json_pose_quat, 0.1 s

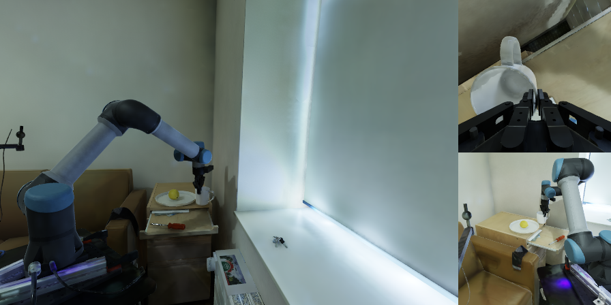R 749 104 134, 5 1 -100, -94 -34 -5, 6. Camera -195 -844 549, 79 60 -13, 61 -79 2
{"arm": {"position": [0.749, 0.104, 0.134], "rotation": [0.021, -0.819, 0.573, -0.017], "gripper": 0.006}}

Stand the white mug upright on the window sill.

{"arm": {"position": [0.747, 0.103, 0.139], "gripper": 0.000}}
